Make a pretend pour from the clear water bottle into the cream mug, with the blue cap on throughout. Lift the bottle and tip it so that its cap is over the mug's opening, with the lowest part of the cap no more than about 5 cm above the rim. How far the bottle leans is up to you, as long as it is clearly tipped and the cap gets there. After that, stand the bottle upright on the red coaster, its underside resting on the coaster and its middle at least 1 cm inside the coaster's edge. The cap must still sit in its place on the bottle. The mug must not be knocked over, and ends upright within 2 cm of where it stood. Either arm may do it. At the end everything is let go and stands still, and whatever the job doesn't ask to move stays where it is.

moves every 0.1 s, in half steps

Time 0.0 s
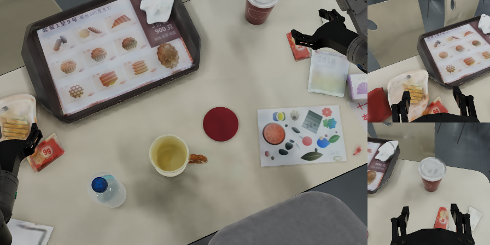C576 R568732363452559566580498560072e610723246 L412734301488557581599502513072e456722182

L513508477502504501500
L529516453503508499500
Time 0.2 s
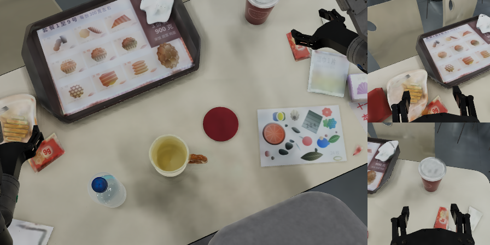C576 R568732363453559566580498560072e610723246 L414734299490556582599502511072e457722179

L537526439503510497500
L536526437503512499500
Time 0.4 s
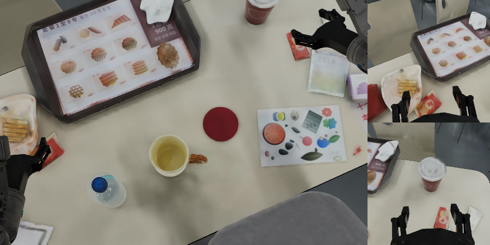C576 R568732363453559566580498560072e610723246 L418736293493554584600501507072e461721172

L531528437503512499500
L531526437503512497500
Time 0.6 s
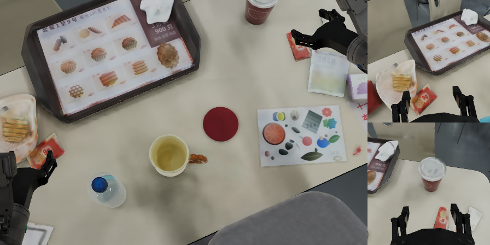C576 R568732363453559566580498560072e610723246 L421739287498553585600501502072e465718165

L532526435503514497500
L533526433504516500500
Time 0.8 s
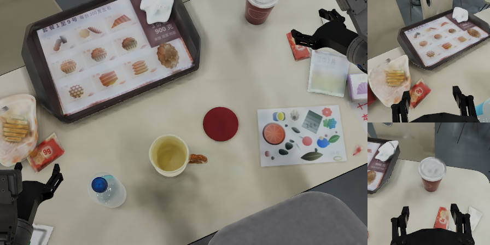C576 R568732363453559566580498560072e610723246 L425740281503551586600500496072e468715160

L520520454503510499500
L522522455501512496500
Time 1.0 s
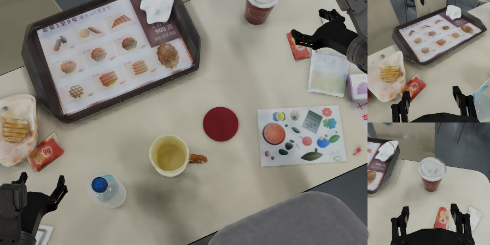C576 R568732363453559566580498560072e610723246 L427742277507550586600500492072e471713156

L533520448508520497500
L532528440505522498500
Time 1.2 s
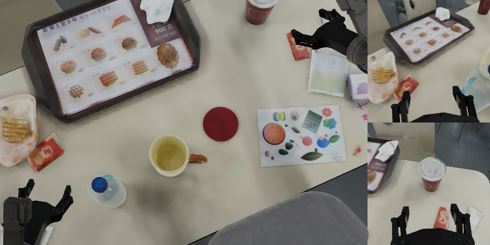C576 R568732363453559566580498560072e610723246 L431744272515547587599499484072e472710152

L537528444508526497500
L543524450510530495500
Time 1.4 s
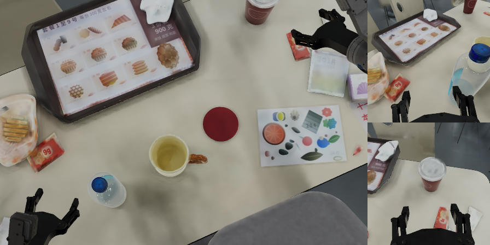C576 R568732363453559566580498560072e610723246 L436746267525543587596499473072e473708150

L526520467505520498500
L524516477503518499500e476478484
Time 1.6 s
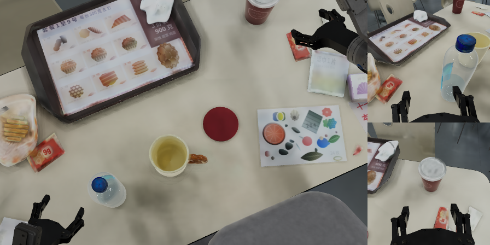C576 R568732363453559566580498560072e610723246 L438747264531541586594499467072e472707149

L533512481507522498500e468474483
L534516479505520498500
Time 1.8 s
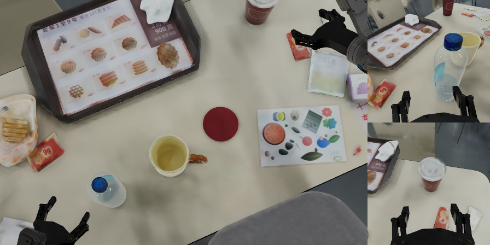C576 R568732363453559566580498560072e610723246 L442748262537539584591500459072e469704147

L523514485503514497500
L519508490503512499500e472478489
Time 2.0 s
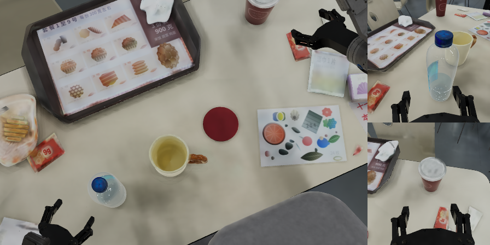C576 R568732363453559566580498560072e610723246 L444749261542537583589500455072e467703147

L518506492503510499500e466472487
L519510490501510498500
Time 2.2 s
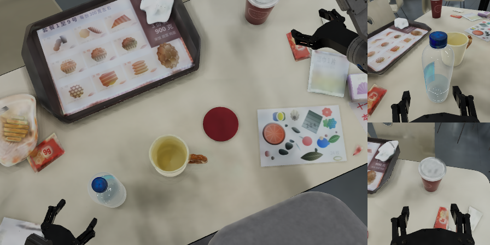C576 R568732363453559566580498560072e610723246 L446750260545536582588500452072e464701146

L514510491501508498500
L513506494502508501500
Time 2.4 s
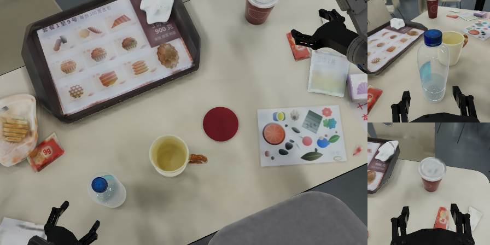C576 R568732363453559566580498560072e610723246 L447750259547535581587500450072e463700145

L513504494503506499500e471476493
L513504494503508499500e464472492
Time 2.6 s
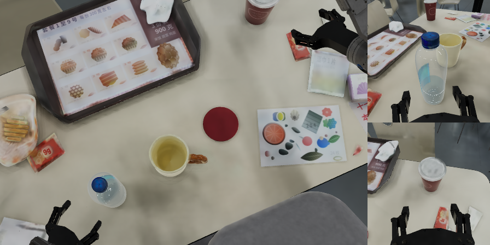C576 R568732363453559566580498560072e610723246 L448750259549534580585501448072e461699145

L512510492500506500500
L506504496
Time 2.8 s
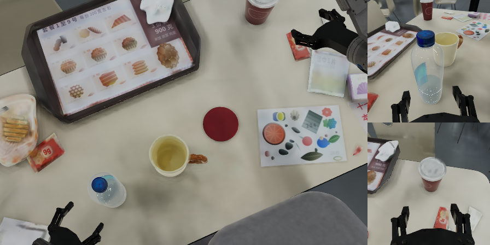C576 R568732363453559566580498560072e610723246 L449751258550534580584501447072e459697145

Le493492497
Le492494499
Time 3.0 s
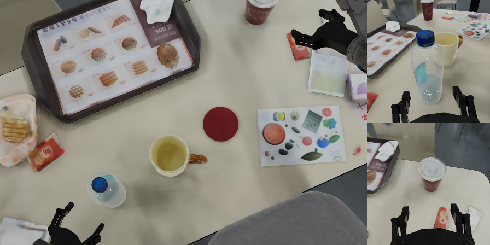C576 R568732363453559566580498560072e610723246 L449751258550534580585501447072e459697144

hold
hold
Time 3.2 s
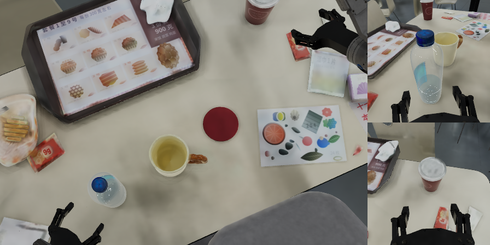C576 R568732363453559566580498560072e610723246 L449751258550534580585501447072e459697145

hold
L514510525
L525516546
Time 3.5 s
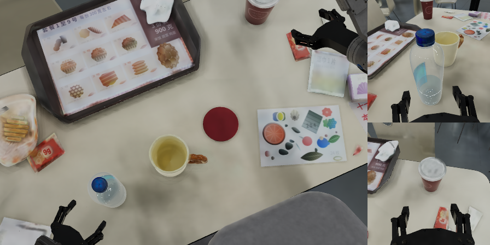C576 R568732363453559566580498560072e610723246 L451753261550534580585500447072e458698146

L523512545
L520508538
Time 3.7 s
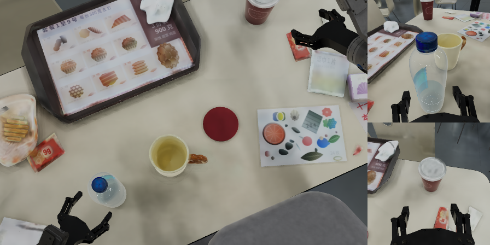C576 R568732363453559566580498560072e610723246 L453754265550534580585500447072e458700148

L517510533
L517508528
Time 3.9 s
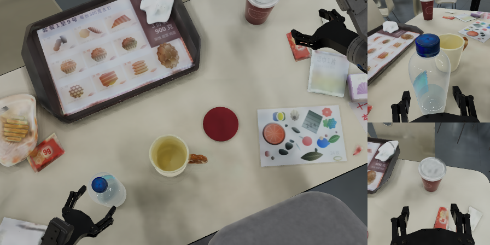C576 R568732363453559566580498560072e610723246 L455755268550534580584501446072e457702149

L515508523
L512506520
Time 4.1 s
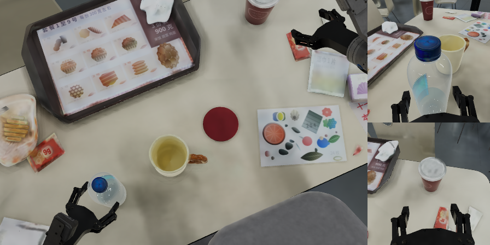C576 R568732363453559566580498560072e610723246 L457755270550534579584501446072e457703150

L509504516
L506504513
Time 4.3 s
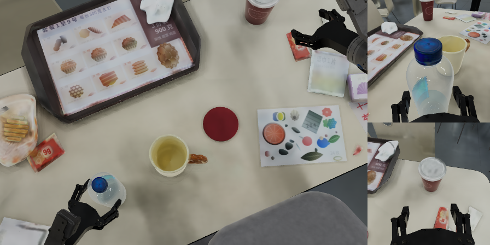C576 R568732363453559566580498560072e610723246 L458756272550534579584501446072e457704151

L506504511
L503504508
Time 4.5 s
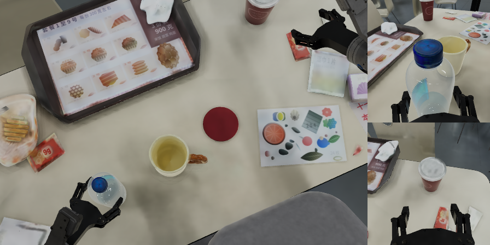C576 R568732363453559566580498560072e610723246 L458756273550534579584501446072e457704152

L503504508
L503506510
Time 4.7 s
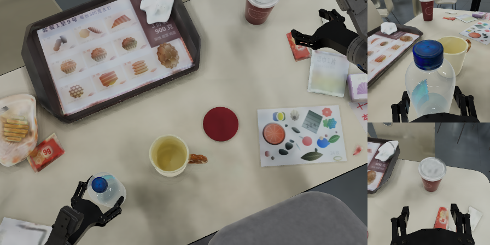C576 R568732363453559566580498560072e610723246 L459756273550534579584501446072e457705152

L503504508
L500502504498500499460
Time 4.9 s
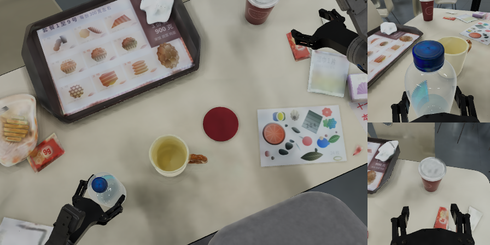C576 R568732363453559566580498560072e610723246 L459757274550534579584500446069e457705152

L497502501498500499460
L497500501500500500460
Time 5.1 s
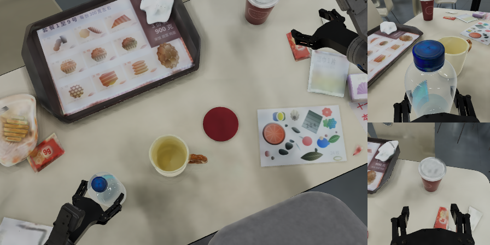C576 R568732363453559566580498560072e610723246 L459757274551534579584500446065e457705153

L498500499500500500460
L498500499500500500460
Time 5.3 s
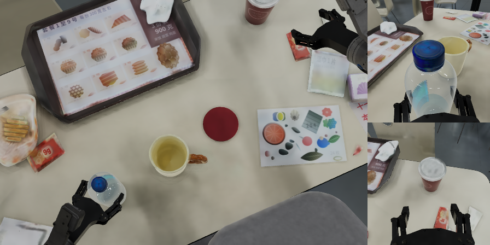C576 R568732363453559566580498560072e610723246 L459757274551534579584500446065e457705153

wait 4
L500482500
L500464500
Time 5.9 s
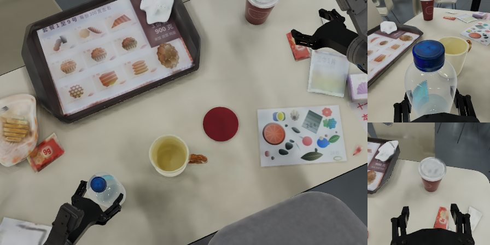C576 R568732363453559566580498560072e610723246 L459755274550534579584499446065e457705152

L501440503
L502428501
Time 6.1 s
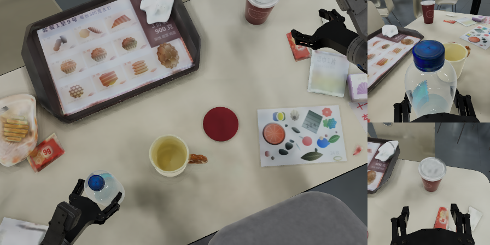C576 R568732363453559566580498560072e610723246 L459749274550534579585499447065e456703151

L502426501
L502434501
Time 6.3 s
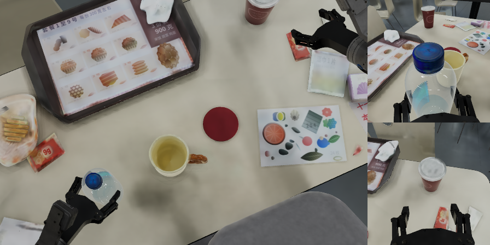C576 R568732363453559566580498560072e610723246 L459742274550534579585499447066e456701149

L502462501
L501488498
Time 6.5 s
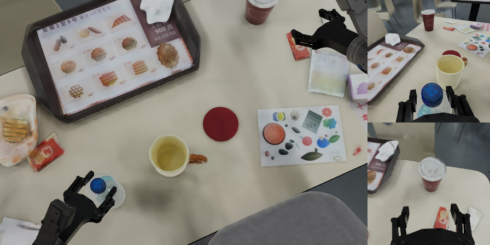C576 R568732363453559566580498560072e610723246 L459739274551534579584500446042e456700149

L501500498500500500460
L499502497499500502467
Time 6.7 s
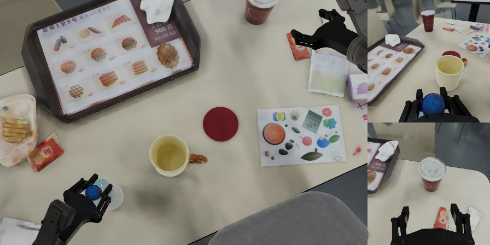C576 R568732363453559566580498560072e610723246 L459738274551533579584500446030e456700148

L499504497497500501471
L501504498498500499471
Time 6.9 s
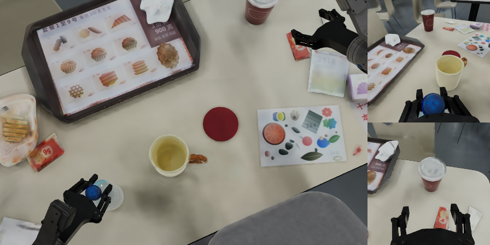C576 R568732363453559566580498560072e610723246 L459738274551534579584500446030e456700148

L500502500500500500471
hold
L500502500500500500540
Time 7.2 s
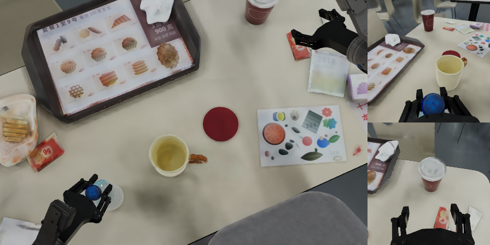C576 R568732363453559566580498560072e610723246 L459738274551534579584501446032e456700148

L500502500500500500540
L500502500500500500538
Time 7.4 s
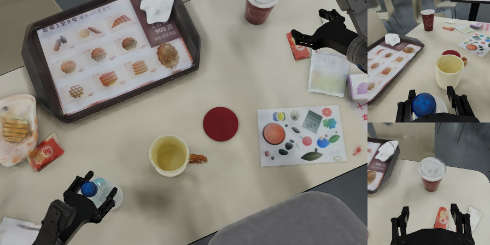C576 R568732363453559566580498560072e610723246 L459739274551534579584500446060e456700148

L500500500500500500518
L500498500500500500505
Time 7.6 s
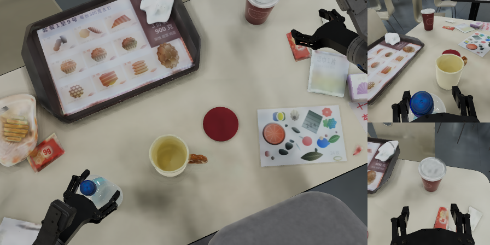C576 R568732363453559566580498560072e610723246 L459739274550534579584500446071e456700148

hold
hold
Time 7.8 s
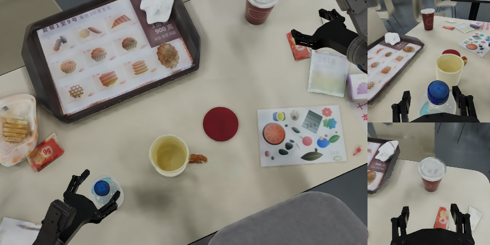C576 R568732363453559566580498560072e610723246 L459739274550534579584500446071e456700148

hold
L485498479
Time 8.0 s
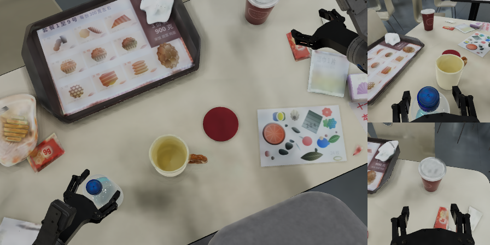C576 R568732363453559566580498560072e610723246 L459739273551534579584500446071e456700148

L468502455
L459522445
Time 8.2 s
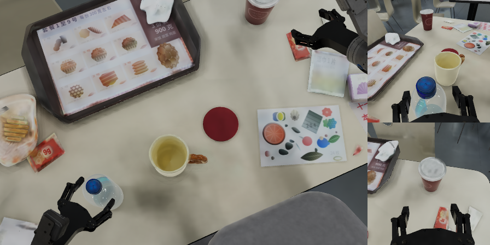C576 R568732363453559566580498560072e610723246 L456739269551534579584501445071e457698146

L461534451
L469534458
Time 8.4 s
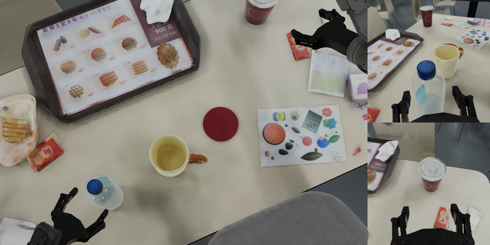C576 R568732363453559566580498560072e610723246 L452742264551534579584501446071e458697145

L479524472
L486524482e487484495
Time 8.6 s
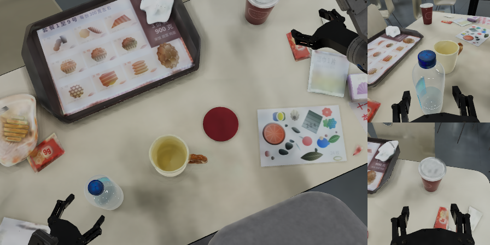C576 R568732363453559566580498560072e610723246 L450744262551534579584501446071e458696144

L488524487e482484497
L492528486
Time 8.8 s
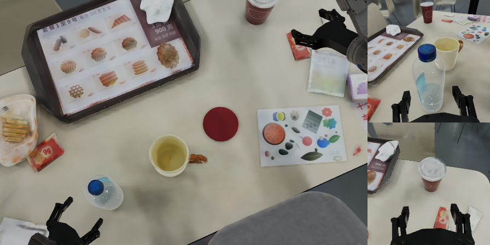C576 R568732363453559566580498560072e610723246 L449747260551534579584501446071e457695144

L493522491
L494518493
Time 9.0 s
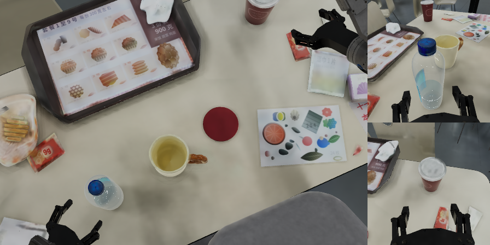C576 R568732363453559566580498560072e610723246 L449749259550534579584500446071e456695144

L496514494
L498514495e485488500
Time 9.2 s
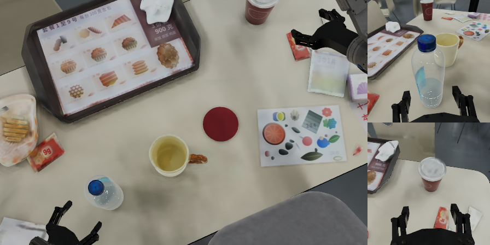C576 R568732363453559566580498560072e610723246 L448750259550534580584501446071e456695145

L495514496e483486500
L497516492
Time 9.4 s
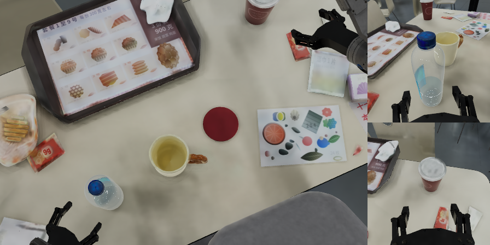C576 R568732363453559566580498560072e610723246 L448751258551534579584501446071e454694145

L498510495
L498504499
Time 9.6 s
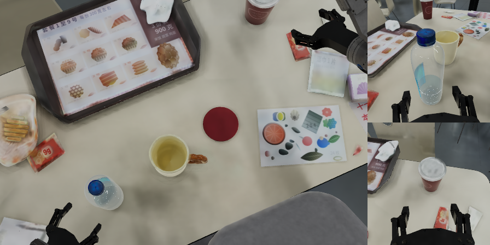C576 R568732363453559566580498560072e610723246 L448752258551534579584500446071e454694145

hold
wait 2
L511510517
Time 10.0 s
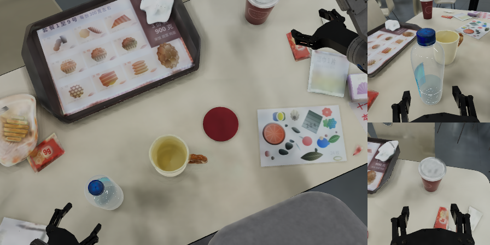C576 R568732363453559566580498560072e610723246 L448752259550534579584500446071e454694145

L521516534
L528516543
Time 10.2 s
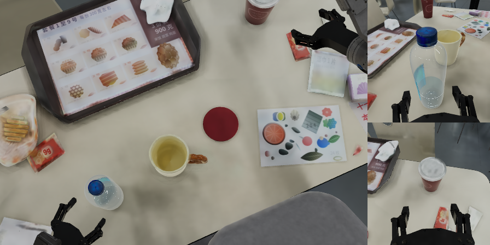C576 R568732363453559566580498560072e610723246 L450754262550535579584500446071e454696146

L527512541
L519506529
